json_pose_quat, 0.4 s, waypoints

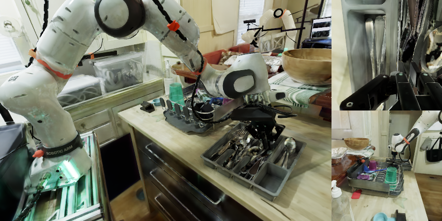R 691 -274 45, 11 -28 -95, -34 89 -30, 11. Camera 172 -647 495, 30 84 -44, 92 -38 -10
{"arm": {"position": [0.691, -0.274, 0.045], "rotation": [0.030, -0.179, 0.972, -0.151], "gripper": 0.011}}

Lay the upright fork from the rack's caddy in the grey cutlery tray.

{"arm": {"position": [0.691, -0.245, 0.117], "rotation": [0.045, -0.179, 0.970, -0.155]}}
